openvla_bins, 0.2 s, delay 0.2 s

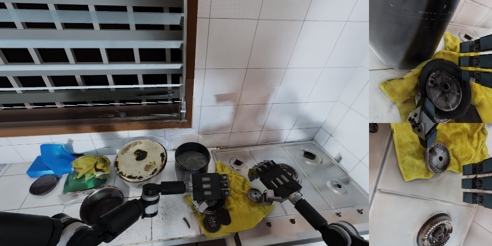R 357 325 830, 8 75 65, -25 65 -72, 89, tips -112 -50 140, -141 -151 138, -115 -171 137, -90 -190 129. L 107 346 823, -20 46 86, 72 -52 45, 86, tips -111 52 140, -138 149 137, -113 169 137, -87 187 130. Base. Camera 823, 1 -79 -61

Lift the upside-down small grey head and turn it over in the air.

128 128 128 128 128 128 197 128 128 128 128 128 128 128 128 128 128 128 128 128 128 128 128 128 128 190 128 128 128 128 128 128 128 128 128 128 128 128 128 128 128
